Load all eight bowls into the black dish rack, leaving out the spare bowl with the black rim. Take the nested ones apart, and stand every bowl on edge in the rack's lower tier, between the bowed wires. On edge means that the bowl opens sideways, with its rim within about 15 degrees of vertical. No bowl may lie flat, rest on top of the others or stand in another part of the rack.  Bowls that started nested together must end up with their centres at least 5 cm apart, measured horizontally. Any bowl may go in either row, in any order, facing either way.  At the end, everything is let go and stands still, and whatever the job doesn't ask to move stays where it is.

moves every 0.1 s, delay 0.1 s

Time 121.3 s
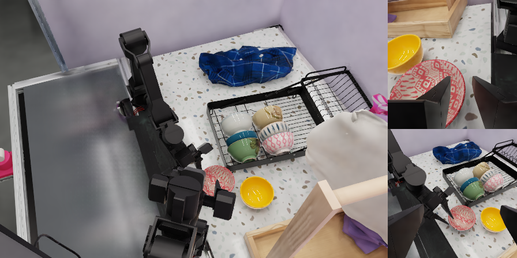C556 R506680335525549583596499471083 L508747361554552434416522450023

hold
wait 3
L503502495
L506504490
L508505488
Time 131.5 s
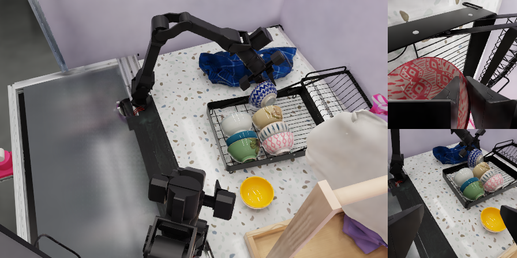C556 R506680335525549583596499471083 L580735452568565467573435522005

L501506496500501499495
L502505494499502498495
L502507493499502498495
L502507493499503498495
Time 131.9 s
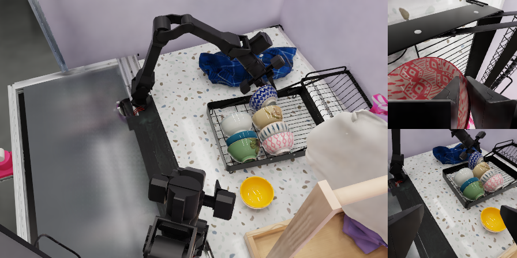C556 R506680335525549583596499471083 L581738450569564466572434521005

L502506494501504499495
L502504493503505501495
L503504493504506502495
L503503493504506502495
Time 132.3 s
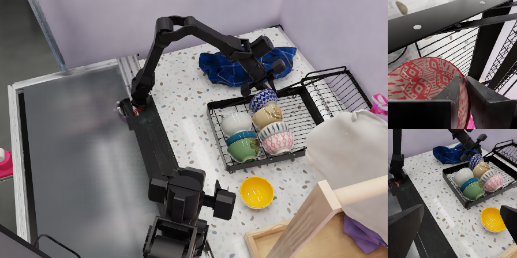C556 R506680335525549583596499471083 L582740447567565463573434516005

L503504493505506503495
L502504493505507503495
L501502496503504502495
L501503498503504503495
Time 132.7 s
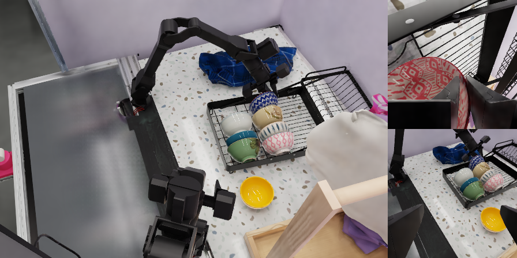C556 R506680335525549583596499471083 L582742445561569461576436505005

L502505498504505505495
L502504499504504504495
L500504501503502502495
L500504503502500502495
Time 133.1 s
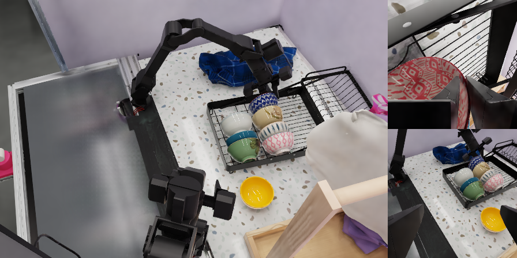C556 R506680335525549583596499471083 L583743444555574461579439498005

L499505504503500502495
L499503503
L500502502502501501495
L500503503503501502495
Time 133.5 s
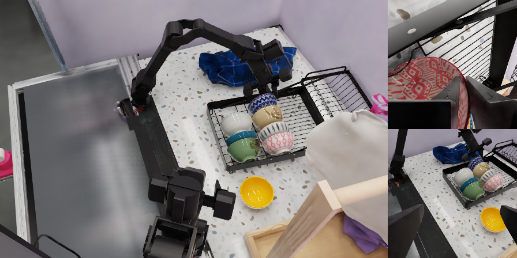C556 R506680335525549583596499471083 L583745445554576463581441496005

L500504504503500502495
L500503503502500502495
L499503503502500502495
L499503504503500502495
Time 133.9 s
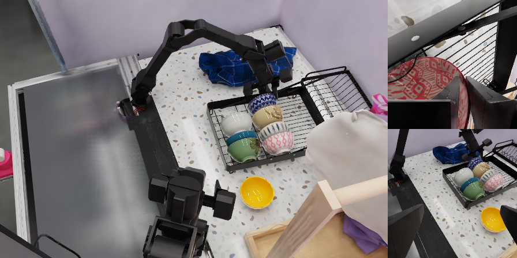C556 R506680335525549583596499471083 L582746446551579465582443493005

L499504503503500502495
L500504503503500501495
L500503501503501501495
L500503502503501502495
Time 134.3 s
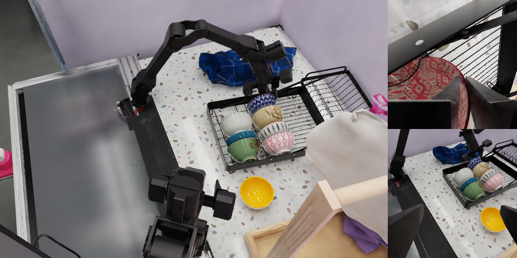C556 R506680335525549583596499471083 L582747447549581468583445491005

hold
hold
hold
hold
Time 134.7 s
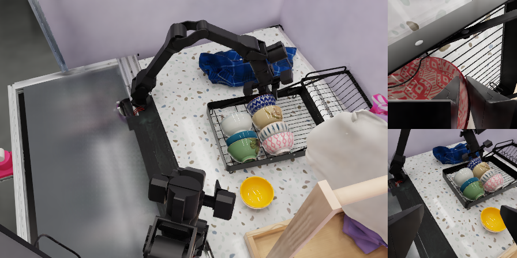C556 R506680335525549583596499471083 L582748447548582468584447489005

L499502502
L499503502
L499502502
L499501501
L499501501500500500518
L499501501500500500518
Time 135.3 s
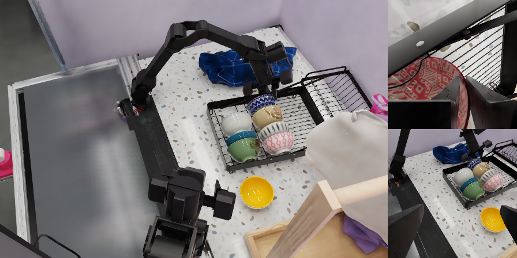C556 R506680335525549583596499471083 L582748447548582468584446489005

L499501502500500500516
L500499498
L500500498
hold
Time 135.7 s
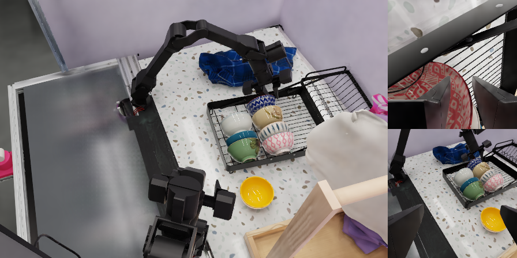C556 R506680335525549583596499471083 L582749448548582469584447489023

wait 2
L500498502
L499496504
L499491508
L499488510
